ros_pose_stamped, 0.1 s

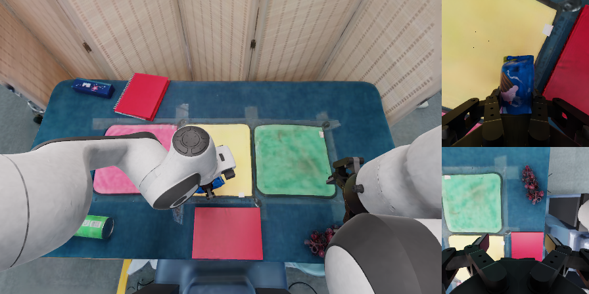R 337 -250 325, 4 -2 -100, -100 -1 -4, 85. L 436 31 73, 0 -1 -100, -93 -38 0, 38. Camera 264 -34 761, 40 3 -91, 3 -100 -2
right_pose: {position: {x: 0.3372, y: -0.2496, z: 0.3252}, orientation: {x: -0.709, y: 0.705, z: -0.021, w: 0.006}}
right_gripper: {position: 0.0849}
left_pose: {position: {x: 0.4358, y: 0.0313, z: 0.0729}, orientation: {x: 0.830, y: -0.558, z: 0.001, w: 0.003}}
left_gripper: {position: 0.0377}

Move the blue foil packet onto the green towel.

left_pose: {position: {x: 0.4509, y: -0.0001, z: 0.0711}, orientation: {x: 0.830, y: -0.558, z: 0.000, w: 0.002}}
left_gripper: {position: 0.0372}
